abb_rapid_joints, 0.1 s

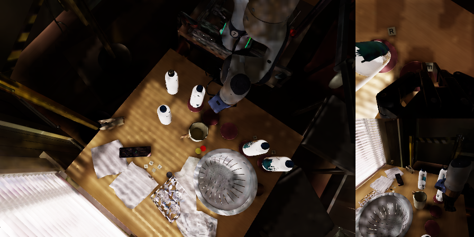R joints 23 18 -3 -155 -6 167 2, 346 127 73, -8 -5 -100, -41 91 -1, 18. Camera 707 116 1009, -19 -14 -97, -56 83 -1
MoveAbsJ [22.7,18.0,-3.3,-154.8,-5.7,167.4,1.7], vmax, fine, tool0;
g_MoveTo 17.7;

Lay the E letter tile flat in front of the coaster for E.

MoveAbsJ [23.5,25.2,-4.2,-158.7,-7.8,184.0,-1.1], vmax, fine, tool0;
g_MoveTo 0.0;
